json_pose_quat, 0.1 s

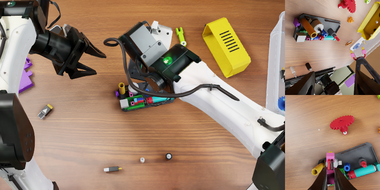R 344 13 162, 46 13 -88, -17 -96 -22, 8. L 343 134 175, -5 -72 -69, 61 -57 55, 44. Camera 19 35 906, 31 -2 -95, -1 -100 1
{"right": {"position": [0.344, 0.013, 0.162], "rotation": [0.091, -0.963, 0.108, -0.230], "gripper": 0.008}, "left": {"position": [0.343, 0.134, 0.175], "rotation": [0.365, 0.873, 0.286, -0.148], "gripper": 0.044}}

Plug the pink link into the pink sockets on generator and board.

{"right": {"position": [0.331, 0.029, 0.155], "rotation": [0.076, -0.982, 0.040, -0.170], "gripper": 0.000}, "left": {"position": [0.330, 0.181, 0.174], "rotation": [0.328, 0.907, 0.249, -0.091], "gripper": 0.043}}
